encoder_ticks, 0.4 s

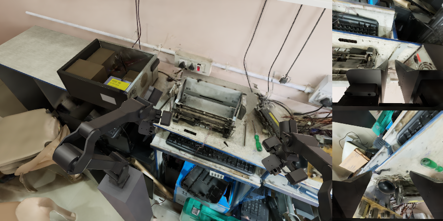R joints 13 96 60 -44 13 -124, 324 -277 57, 22 -18 -96, 70 71 3, 86. L joints -10 65 42 -34 -11 164, 287 291 122, 56 10 -82, -16 99 1, 15. Camera -191 -3 844, 57 27 -78, 43 -90 -1
2195,3144,2730,1552,2195,642,86,1929,2786,2521,1659,1919,3909,15

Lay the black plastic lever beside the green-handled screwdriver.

2179,3160,2735,1565,2193,621,41,1929,2786,2521,1659,1919,3909,16
